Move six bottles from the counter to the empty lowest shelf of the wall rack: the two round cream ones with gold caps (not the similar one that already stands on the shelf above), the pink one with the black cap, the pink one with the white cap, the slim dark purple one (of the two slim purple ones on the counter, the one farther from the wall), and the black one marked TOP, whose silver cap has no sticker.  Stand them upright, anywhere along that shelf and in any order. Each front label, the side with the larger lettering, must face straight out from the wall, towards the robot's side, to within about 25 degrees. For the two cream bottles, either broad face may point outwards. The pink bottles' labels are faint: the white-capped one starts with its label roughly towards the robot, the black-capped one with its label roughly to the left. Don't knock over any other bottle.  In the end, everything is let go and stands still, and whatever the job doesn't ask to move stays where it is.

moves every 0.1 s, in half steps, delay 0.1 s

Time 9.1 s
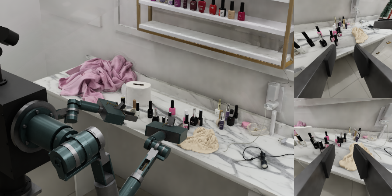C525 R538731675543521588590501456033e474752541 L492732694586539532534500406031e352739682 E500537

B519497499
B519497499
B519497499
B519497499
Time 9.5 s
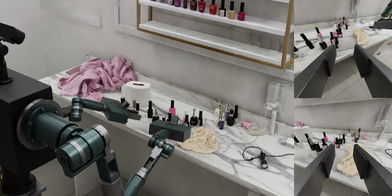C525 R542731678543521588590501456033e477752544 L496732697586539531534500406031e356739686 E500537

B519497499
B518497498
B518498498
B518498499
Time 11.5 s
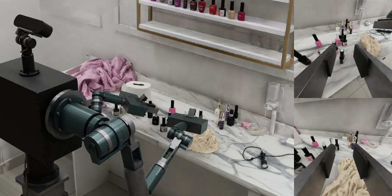C525 R561731694544521587589501455033e495752560 L516732713587539530533500406031e376739703 E500537

B519497499
B518497498
B518498499
B518498499
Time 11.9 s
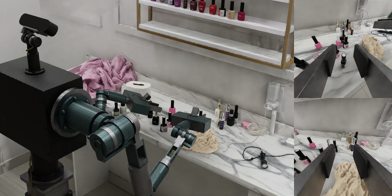C525 R565731697544521587589501455033e499752564 L520732716587539530533500406031e380739707 E500537

B519498499
B519497499
B519497498
B519497498
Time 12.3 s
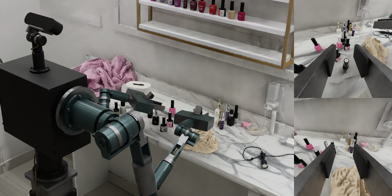C525 R569731700544521587589501455033e502752567 L523732719587539530533500406031e383739710 E500537

B519497499
B519497499
B519497499
B518497499
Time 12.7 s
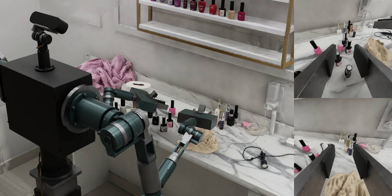C525 R573731703544521587589501455033e506752570 L528732722587539530532500405031e387739714 E500537

B518497499
B518497499
B518497498
B519497498
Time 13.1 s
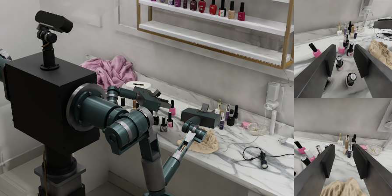C525 R577731706544521587589501454033e509752573 L531732725587539530532500405031e391739717 E500537

B519497499
B519497499
B519497499
B519497499
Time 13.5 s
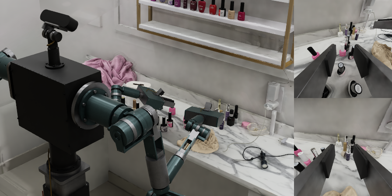C525 R581731709545521587589501454033e513752576 L535732729587539530532500405031e395739720 E500537

B519497498
B519498498
B519498499
B519498499
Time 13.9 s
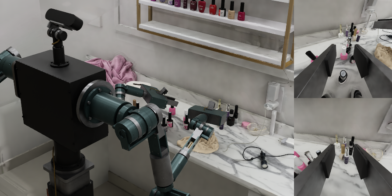C525 R585731712545521587589501454033e516752579 L539732732587539529532500405031e399739724 E500537

B518497499
B518497499
B513497499
B509498499
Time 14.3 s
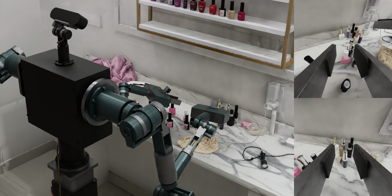C525 R588731715545521587589501454033e520752582 L543732735587539529532500405031e403739727 E500537

hold
hold
hold
hold
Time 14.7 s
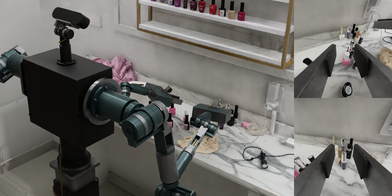C525 R590731716545521587589501454033e521752584 L544732736587539529532500405031e404739728 E500537

hold
R503508506 L507508499
R505516512501500499500 L513516496
R506518513 L514520495500502500500
R506520513 L514520495
R504512507 L507512499
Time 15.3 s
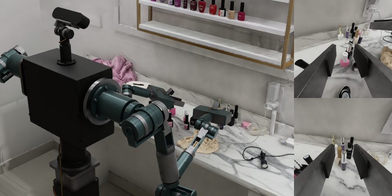C525 R591735718545521587589500453033e522752584 L547735735588539528530500405031e405739727 E500537

R504508507 L507510499
R505510512 L508514500
R505510512 L508514500
R504510510 L507512502
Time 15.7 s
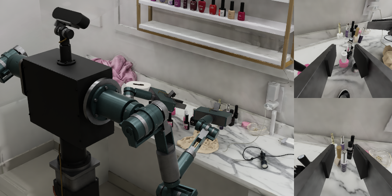C525 R592737720545521587589500453033e522752585 L549738734588539528530501405031e406739727 E500537

R505510509 L508512503
R504508507 L508512503
R504506507 L506510503
R504506507 L504508502
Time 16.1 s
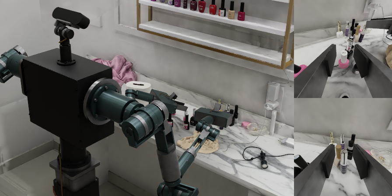C525 R593739722545521587589500453033e523751586 L551740735588539528530500405031e406739726 E500537

R503506506 L504508502
R503506506 L506506500e505494509
R503504506 L506506503e504494510
R501504504 L506504503
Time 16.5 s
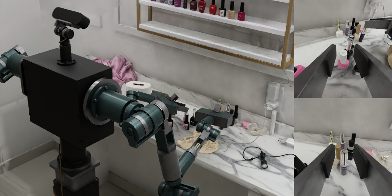C525 R594740723545521587589500453033e524751586 L552742735588539528530500405031e407738726 E500537

R501504504 L504506502
R501504504 L503504500
R501502504 L501504501
R501502504 L504504502
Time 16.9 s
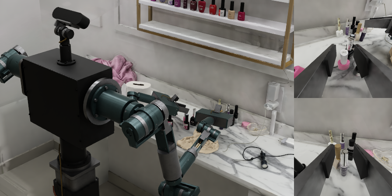C525 R594741724545521587589500453033e524751587 L553743735588539528530500405031e407738727 E500537

R501504504 L504504502
R501506504 L504504502
R504504504 L504506502
R503504503 L504504502
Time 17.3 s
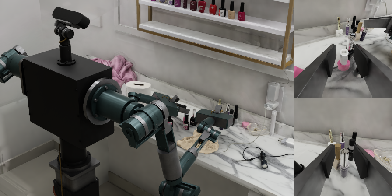C525 R595742725545521587589500453033e525751587 L553744736588539528530500405031e407738727 E500537

R501504504 L503504503
R501504504 L501504501
R501500501500500500468 L500502500499500501468
R500500500500500500468 L500500500499500501468
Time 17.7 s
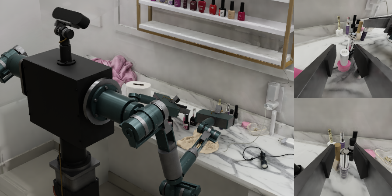C525 R595743725545521587589500453024e525750588 L554745736588539528530500405023e408738726 E500537

R500500500500500500487 L501500501500500500485
R500500500500500500487 L500500500501500499486
R500500500500500500487 L500498500500500500486
hold
